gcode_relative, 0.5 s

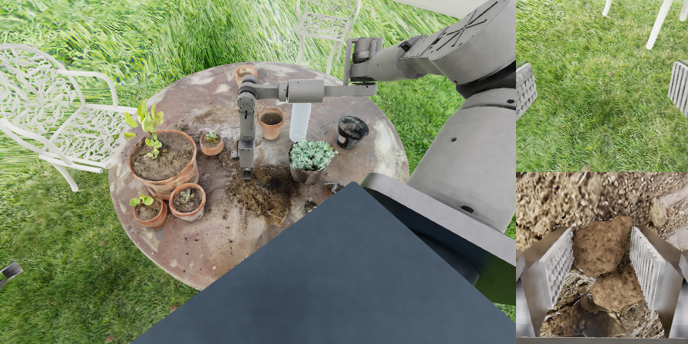R 466 -313 47, 1 0 -100, 76 -64 1, 38. L 602 450 41, 73 2 -68, 2 -100 -1, 81. Base. Head -36 54. Camera 47 -36 777, 45 -35 -82, -59 -81 1

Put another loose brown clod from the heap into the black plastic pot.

T1 G91 G1 X-3.4 Y-0.8 Z24.8 A-0.1 B0.3 C0.3 S36.2
